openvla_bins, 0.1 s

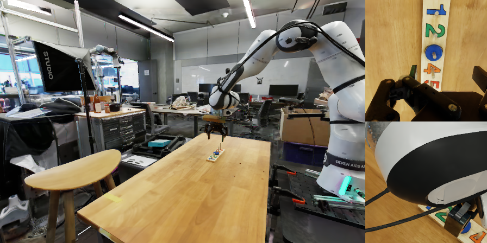R 213 123 1031, -1 98 21, -87 -11 48, 82. Camera 433, 0 -98 -20

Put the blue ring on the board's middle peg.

128 128 128 128 128 128 254
